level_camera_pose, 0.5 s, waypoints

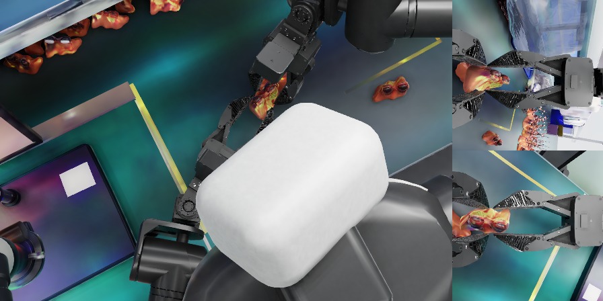R 78 1031 273, -24 91 -35, -83 0 57, 37. L 63 1037 251, 53 22 82, 84 0 -54, 38. Camera 1165, 0 99 16, 100 0 0
R519758318476591465417500557037 L516759313553522582584500446038

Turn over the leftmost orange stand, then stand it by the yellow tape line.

R524751324475590465423503564069 L503761302539522589592500460000
